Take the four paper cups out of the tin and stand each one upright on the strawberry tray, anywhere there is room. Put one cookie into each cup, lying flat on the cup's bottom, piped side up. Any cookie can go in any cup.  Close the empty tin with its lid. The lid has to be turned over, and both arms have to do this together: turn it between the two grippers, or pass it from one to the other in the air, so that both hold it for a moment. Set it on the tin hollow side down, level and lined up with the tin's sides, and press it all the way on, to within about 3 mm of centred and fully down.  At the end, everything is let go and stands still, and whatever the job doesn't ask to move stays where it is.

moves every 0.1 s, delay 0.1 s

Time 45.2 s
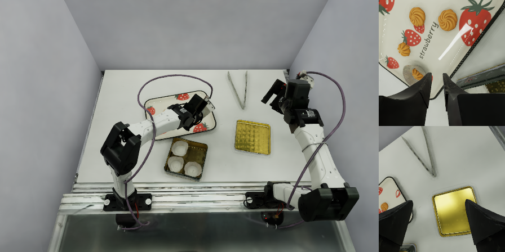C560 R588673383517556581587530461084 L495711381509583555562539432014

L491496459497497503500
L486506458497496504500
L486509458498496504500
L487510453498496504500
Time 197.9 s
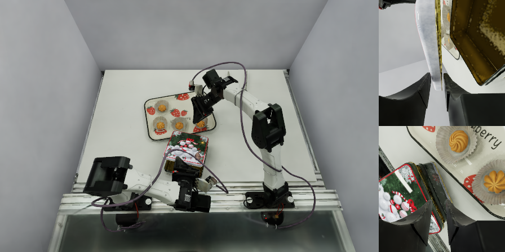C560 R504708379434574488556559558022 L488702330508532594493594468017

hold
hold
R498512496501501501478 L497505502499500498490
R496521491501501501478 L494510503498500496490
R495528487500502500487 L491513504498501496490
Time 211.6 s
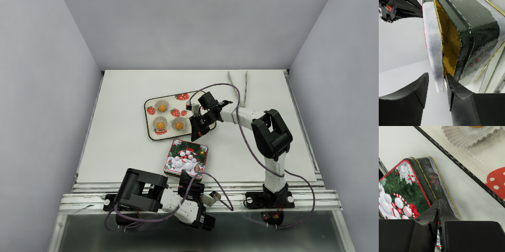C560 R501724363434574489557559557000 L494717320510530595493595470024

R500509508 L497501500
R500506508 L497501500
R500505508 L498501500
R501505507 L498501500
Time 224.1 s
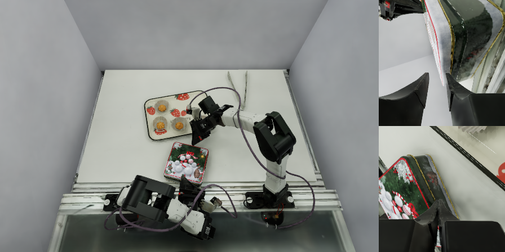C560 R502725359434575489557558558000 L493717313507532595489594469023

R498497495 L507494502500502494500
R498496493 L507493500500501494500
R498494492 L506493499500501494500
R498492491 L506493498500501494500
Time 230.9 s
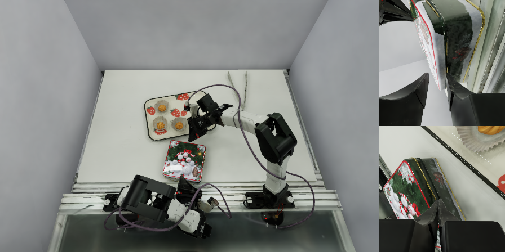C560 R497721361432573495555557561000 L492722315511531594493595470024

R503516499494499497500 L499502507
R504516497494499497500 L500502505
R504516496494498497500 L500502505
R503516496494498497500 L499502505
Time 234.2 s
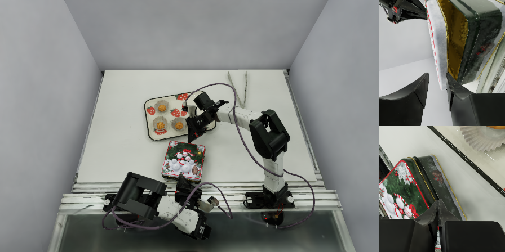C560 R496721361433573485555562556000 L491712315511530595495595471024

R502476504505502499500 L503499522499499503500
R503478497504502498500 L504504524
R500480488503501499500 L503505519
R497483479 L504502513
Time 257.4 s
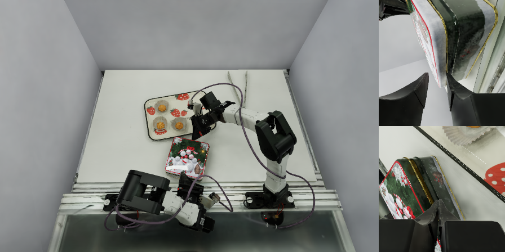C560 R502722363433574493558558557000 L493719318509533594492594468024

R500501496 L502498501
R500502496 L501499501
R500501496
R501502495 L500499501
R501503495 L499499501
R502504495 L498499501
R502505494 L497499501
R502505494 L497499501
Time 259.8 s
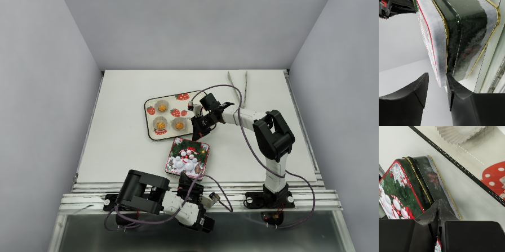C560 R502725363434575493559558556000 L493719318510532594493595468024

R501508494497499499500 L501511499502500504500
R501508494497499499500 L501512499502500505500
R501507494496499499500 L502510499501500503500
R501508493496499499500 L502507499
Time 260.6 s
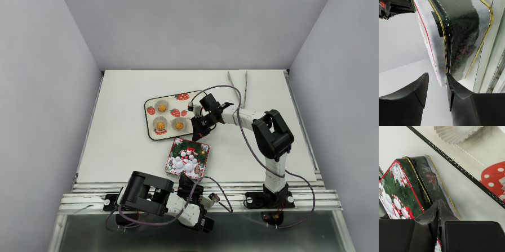C560 R502726363434575492560558556000 L492720318509531595490595470024

R501504494497499499500 L502505499
R501504494497499499500 L502505499
R501504494497499499500 L503506499501500502500
R501505494497499499500 L503507499
R501505494497499499500 L503508498501500503500
R501504494497499499500 L503509498501500503500
R501504494497499499500 L503508498
R501504494497499499500 L503507498
R506504501498501499500 L506505492500504501500
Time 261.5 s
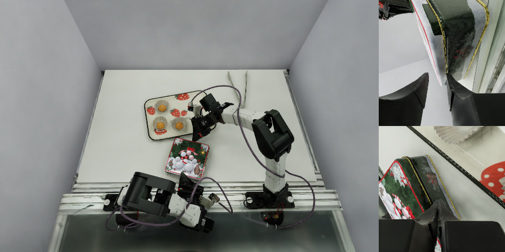C560 R502726363434575492560558556000 L492721318508531595488595470024

R511503509499503500500 L508504485500507501500
R511503509499503500500 L508504485500507501500
R513501513500504500500 L506503482499508501500
R512499519503505500500 L502505481498507501500
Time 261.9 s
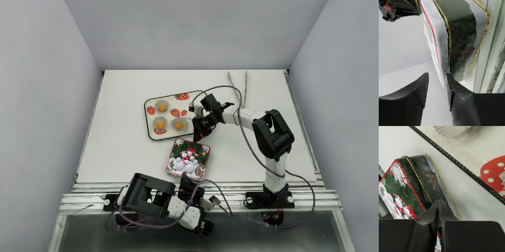C560 R504726363435575491560559554000 L494720317512528595488596473024

R513498524504506501500 L500506480496506502500
R511495525506506501500 L498506483495504501500
R509492523507505501500 L496506488494501501500
R506490521508504501500 L496505491494500500500
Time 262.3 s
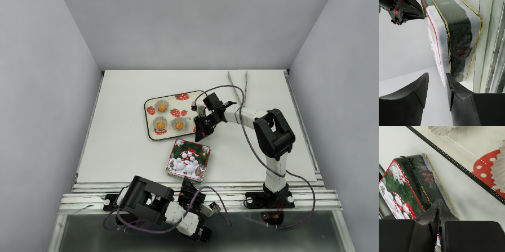C560 R506726364434575490561560551000 L496719313521526594487596476024

R505487520509503502500 L496504492494500500500
R504484521510504502500 L496505491494500500500
R504482522511504503500 L496505491493500500500
R504482522511504502500 L495507492494500501500
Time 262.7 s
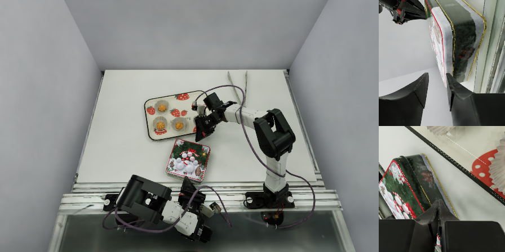C560 R506726364434575490562561551000 L497718313522526594490596476024

R504482522511504502500 L494508492494499502500
R504483523511504502500 L494510493494499503500
R504484523510503502500 L494511493494499503500
R504484523510503502500 L494511493494499503500
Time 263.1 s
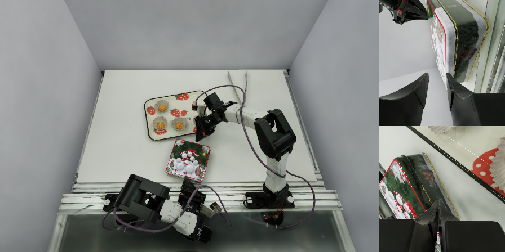C560 R506726364434575490561561550000 L497717313523526594491596475024

R504484522510503502500 L494511493494499503500
R503485521510503502500 L494510493494499503500
R500487518509502502500 L493510495495498503500
R498493514508501501500 L494509497495498503500
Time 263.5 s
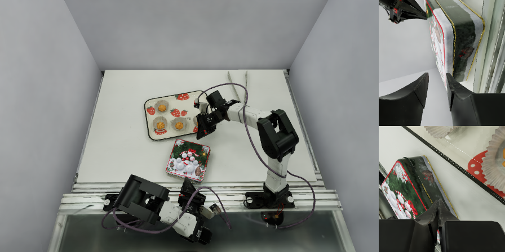C560 R507723366433574495562560551000 L497717311524527593490596474024

R498499509505500500500 L495507499496498502500
R500502505503500499500 L496505500498499502500
R500502503 L498503500
R500502501
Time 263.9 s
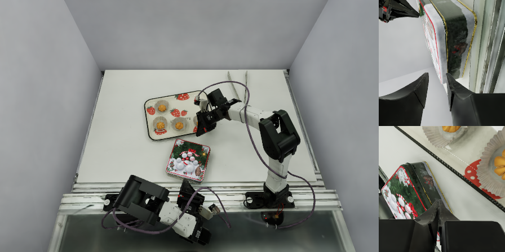C560 R507721369432573499562558553000 L496719311521531593489595471024

hold
R500502499
R500502499
R500502499
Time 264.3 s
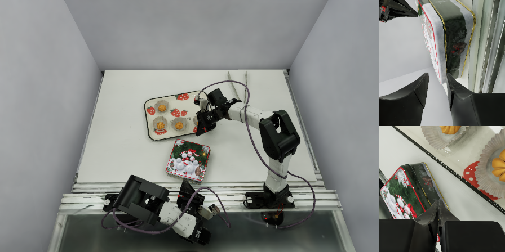C560 R507721370432574500562557554000 L495720311521532592489595470024

R500502499
R500502498
R500502498
R500502498
R500502498
R500502498
R500502499
R500502499
R499484495498503499500 L500485499
R498467492497505498500 L500471497
R496465484494511495500 L500458496
R494466476492517493500 L501450495
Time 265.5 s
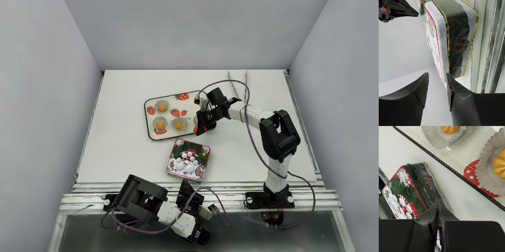C560 R507719369433575500564557552000 L495717311521531592487595471024

R492476469490521491500 L501462497
R493488466488524489500 L499476499
R497499467486527487500 L498488501
R501505467485528486500 L500493500
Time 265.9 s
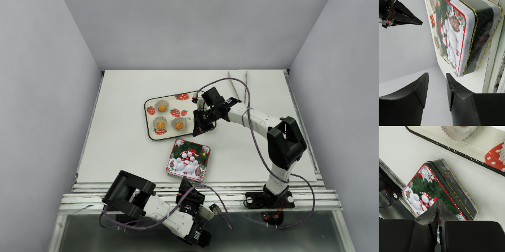C560 R503710363437577505572556542000 L496708310523531592488595471024

R501505468485529486500 L501494499
R501502468487529487500 L502495499
R501501469487529487500 L502496499
R502501468488529487500 L501498499
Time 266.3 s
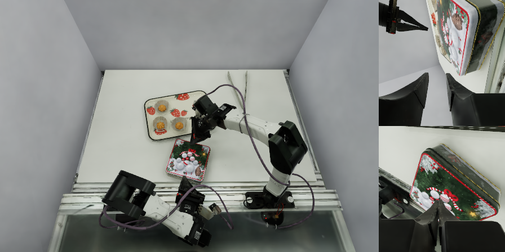C560 R500711352449586507586549515000 L495706310522531593487595471024

R502502469488529487500
R502502470488529486500
R503509476490526488500
R504514482492523490500
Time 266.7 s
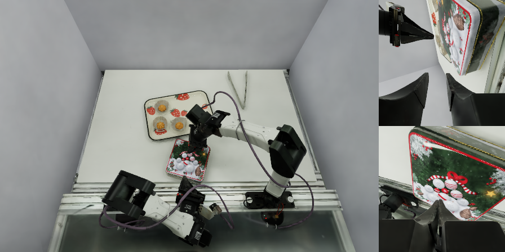C560 R498712343460591507591540494000 L495706310522531593488595471024

R505513492496518493500
R507520496497513494500
R509524497498508494500
R508523498499506495500
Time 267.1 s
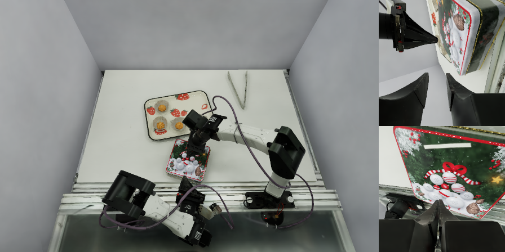C560 R497714339466594507591534477000 L495706310522531593488595471024

R506523500500504496500
R505523500500503496500
R505524500500503496500
R505521499500503496500
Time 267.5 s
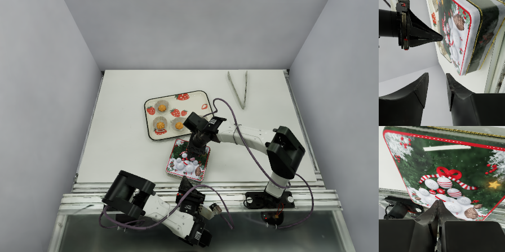C560 R498717339467594507591534475000 L495706310522531593488595471024

R505520499500503496500
R505520499500503496500
R505522499500502496500
R506523498500502495500
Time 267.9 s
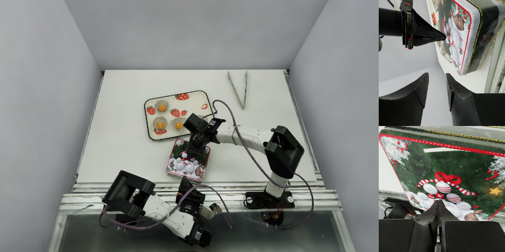C560 R497720339466594508590535475000 L495706310522531593488595471024

R507520498500502495500
R506517498500502496500
R507515498499502495500
R508515497499502495500
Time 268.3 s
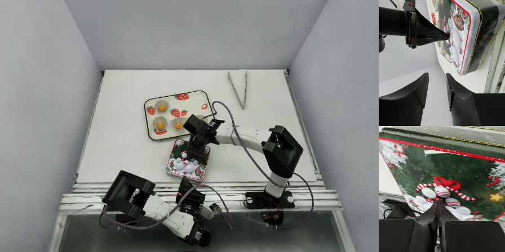C560 R497721340466594508590535475000 L495706310522531593488595471024

R508515497499502495500
R508515497499502495500
R508515497499502495500
R508515497499502495500
R509515496499502495500
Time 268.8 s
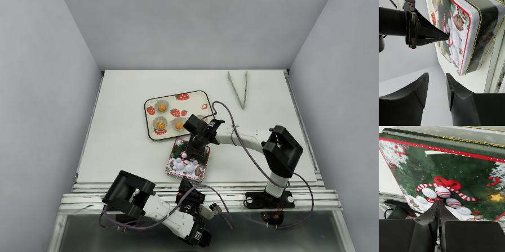C560 R497721340466594509590535475000 L495706310521531593488595471024

R509515496499502495500
R509515496499501494500
R510515496499501494500
R510515496499501494500
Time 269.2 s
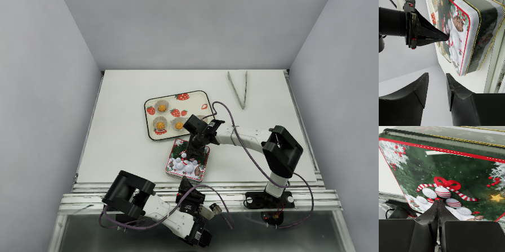C560 R496721340465593509590536474000 L495706310522531593488595471024

R511496496499501494500
R511477495499501494500
R525473491499501494500
R535470489499501496500
R539473488
R546481485
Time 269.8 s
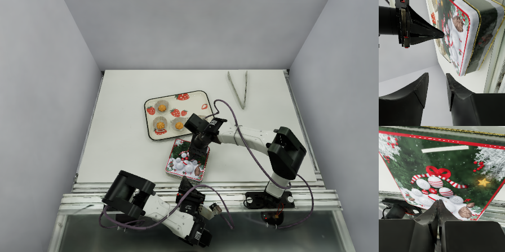C560 R500718338470595507591531474000 L495706310522531593489595471024

R550490485
R552497483
R537496488
R532501488
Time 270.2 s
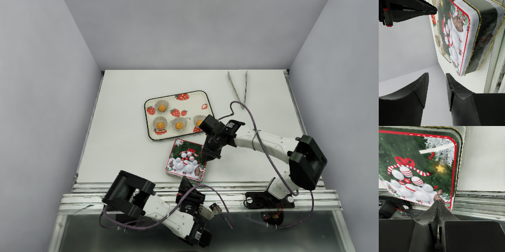C560 R515715334471595509591530471000 L495706310522531593489595471024

R531508488
R530511487
R517515493500498502500
R501519500502497504500
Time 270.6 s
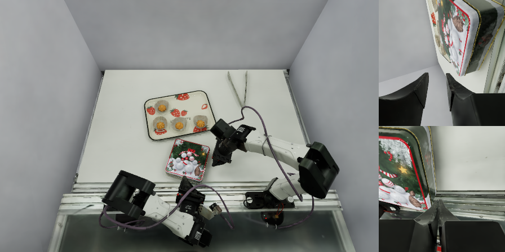C560 R526719331474596507592527471000 L495706310522531593489595471024

R493526503502497504500
R492528503501498503500
R491523504501498503500
R487514505502499504500
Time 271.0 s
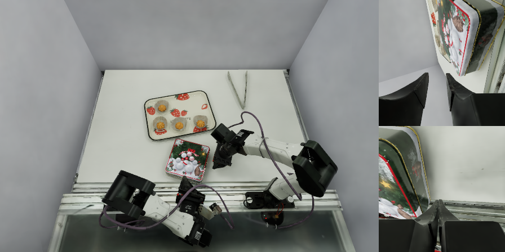C560 R527728331474596507592527472000 L495706310522531593489595471024

R484507506502499504500
R485503504501499504500
R486501503
R486498504
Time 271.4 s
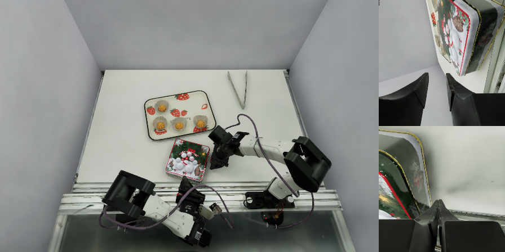C560 R524732332473596508592528473000 L495706310522531593489595471024

R485496504
R483494506
R483492507501500503500
R483492507501501503500
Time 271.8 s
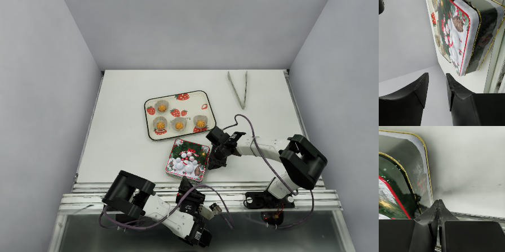C560 R522733332473596508592528473000 L495706310522531593489595471024

R486493506
R490494504
R492494504
R493494504
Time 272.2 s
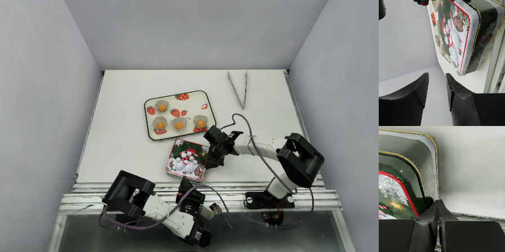C560 R519733332472596508592529474000 L495706310522531593489595471024

R493494504
R493494504
R494494503
R496496502
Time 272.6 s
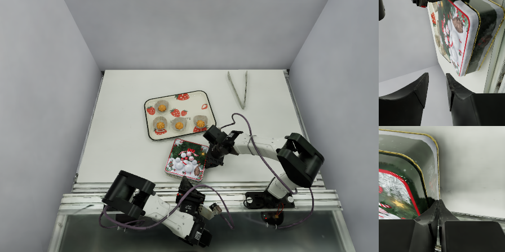C560 R519732333472596508592530473000 L495706310522531593489595471024

R498498501
hold
hold
hold
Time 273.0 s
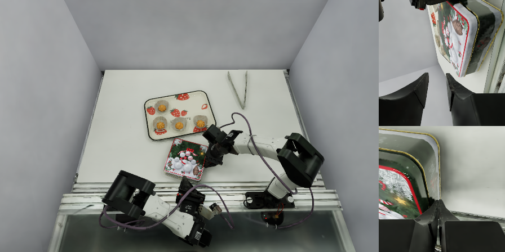C560 R518731334471595509591531473000 L495706310522531593489595471024

R510498497 L500500500500500500540
R519495494 L500500500500500500540
R526483491 L500500500500500500540
R531472488 L500500500500500500521
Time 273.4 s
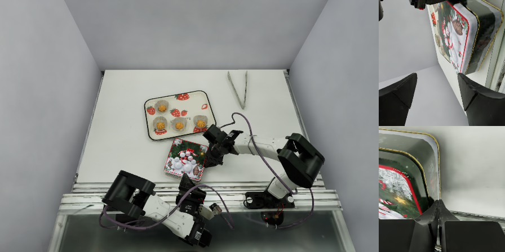C560 R518731334470595509591531473000 L495706310522531593488595471063

R528461488 L500500500500500500516
R523459487498497498500 L500499500500500500506
R517460489497497497500
R513470490497497498500
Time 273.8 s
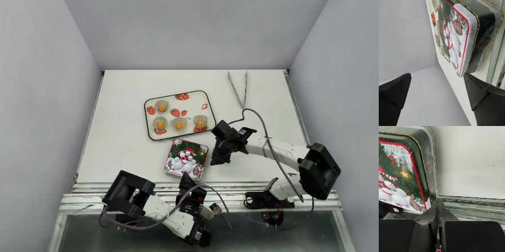C560 R524721333469594512590533472000 L495706310522531593488595471083

R514476490497498498500
R515480489497498497500
R513479491497498498500
R511478494
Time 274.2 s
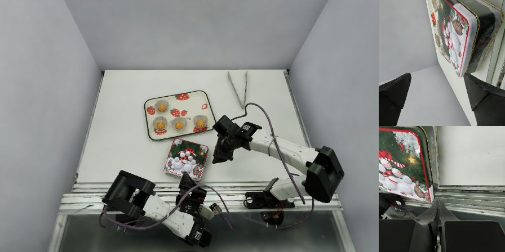C560 R525712332470595510591531472000 L495706310522531593488595471083

R511482494
R511485493
R509486493
R508486494
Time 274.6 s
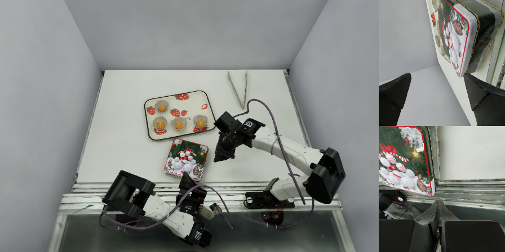C560 R526707332471595509591530472000 L495706310522531593489595471083

R508486495
R508487495
R508490495
R507492496
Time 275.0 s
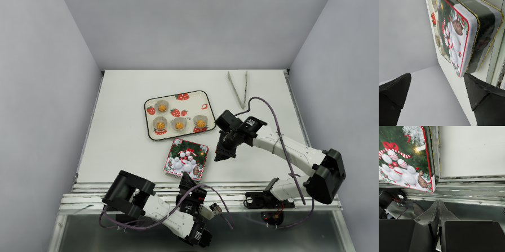C560 R526704331471595509591530472000 L495706310522531593489595471083

R506495496
R506495496
R505495497
R505495497
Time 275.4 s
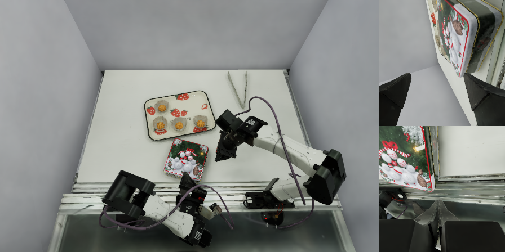C560 R527704331472596508591530472000 L495706310522531593489595471083

R504495497
R503497498
R502499499
hold
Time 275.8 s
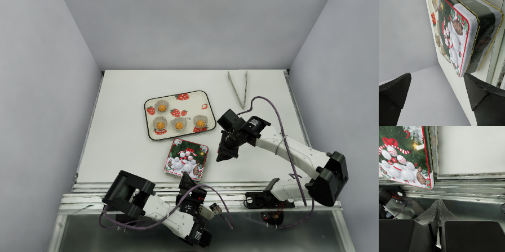C560 R528702330471595508591531473000 L495706310522531593488595471083

hold
R499501500500500500540
R499501500500500500540
R499501500500500500540
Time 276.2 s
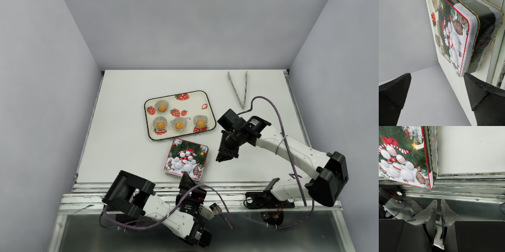C560 R528702330471595508591530473007 L495706310522531593488595471083

R499501500500500500540
R499501500500500500540
R499501500500500500527
R499500500500500500506
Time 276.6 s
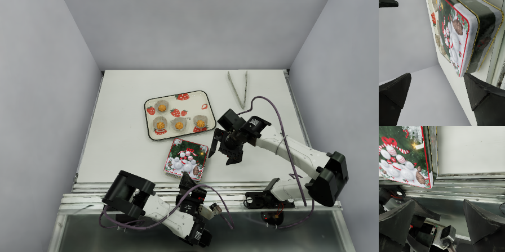C560 R528702330471595508591530473080 L495706310522531593488595471083

hold
hold
hold
hold
